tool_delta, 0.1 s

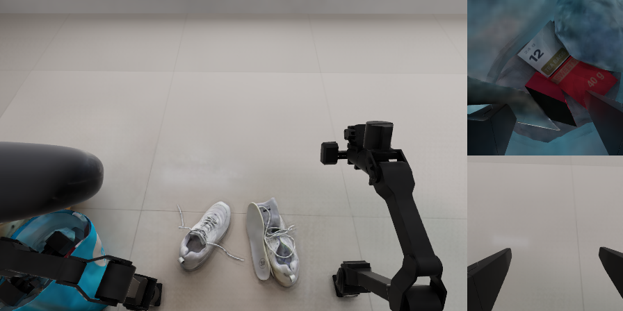R 328 669 459, -3 64 77, 100 0 4, 86. L -542 797 129, -20 98 8, 52 4 85, 61. Camera 954, -1 84 54, 100 2 0

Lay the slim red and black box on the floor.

R500500500500500500501 L498501506501500499501
